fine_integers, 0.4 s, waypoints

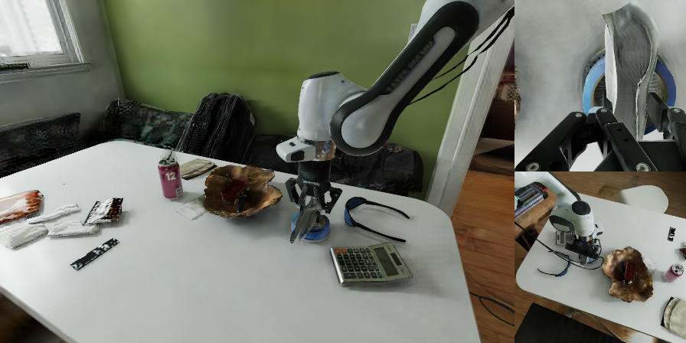R 595 94 48, 0 0 -100, -94 -33 0, 41. Camera 247 561 453, 69 -58 -44, -65 -76 -2
59450,9387,4790,-25639,18148,25,4099

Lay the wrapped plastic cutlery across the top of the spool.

59204,9281,4963,-25700,18175,58,118
